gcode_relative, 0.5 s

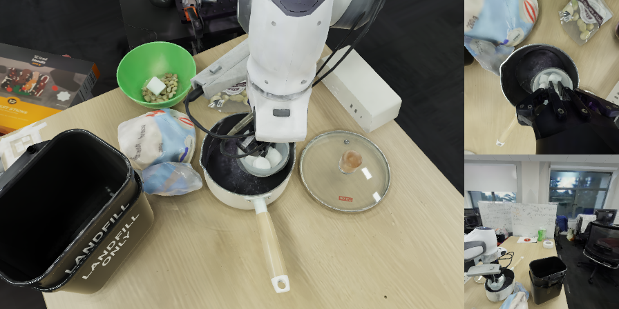R 574 -82 59, 0 -1 -100, -46 89 0, 18. Camera 848 -225 632, -43 12 -89, 27 96 0

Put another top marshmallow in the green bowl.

G91 G1 X-0.8 Y-1.2 Z55.1 A0.0 B0.0 C0.0 S18.9
